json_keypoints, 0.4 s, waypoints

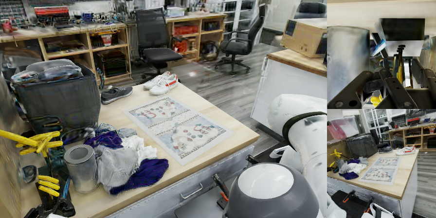R 382 622 67, 94 -18 -29, 19 98 0, 39. Camera -142 538 657, 72 -44 -53, -52 -85 0
{"arm": {"points": [269.2, 644.0, 102.1, 376.2, 593.1, 66.9, 387.4, 651.4, 66.6]}}

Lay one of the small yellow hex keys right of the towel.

{"arm": {"points": [270.1, 643.6, 108.8, 380.8, 611.9, 73.5, 384.6, 631.6, 73.4]}}
